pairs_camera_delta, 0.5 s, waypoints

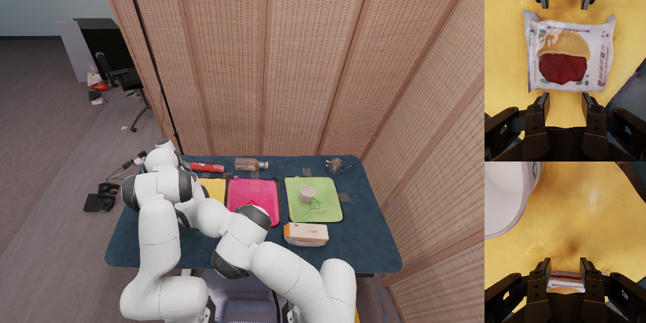R -274 220 1260, -13 45 88, -80 47 -36, 37. L -350 151 1332, 14 76 64, -80 46 -38, 40. Camera 1133, -2 -64 -76

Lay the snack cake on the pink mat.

R: position x=-7 y=-1 z=+10 rotation rx=-0.1 ry=-0.4 rz=+0.5 | L: position x=+4 y=+5 z=-5 rotation rx=+0.3 ry=+0.7 rz=+0.0 grip=-1
